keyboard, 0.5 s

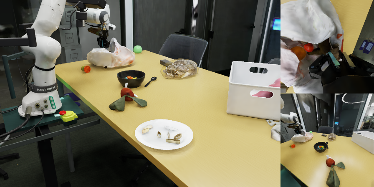R -288 439 1887, -8 99 8, -68 -11 72, 33. Camera 540, 0 39 92, 100 1 0

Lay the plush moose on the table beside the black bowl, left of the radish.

> r70 x32
